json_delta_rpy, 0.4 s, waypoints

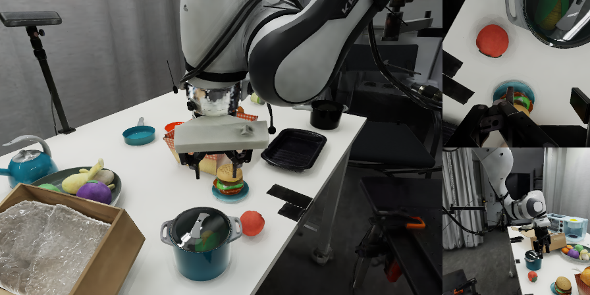R 559 -72 135, 4 -21 -98, 98 18 0, 69. Camera 482 397 459, 12 -87 -48, -99 -13 -2

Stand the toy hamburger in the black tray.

{"arm": {"position": {"x": -17.0, "y": -65.8, "z": -13.1}, "rotation": {"roll": -3.3, "pitch": -1.2, "yaw": 14.2}, "grip": 0.88}}
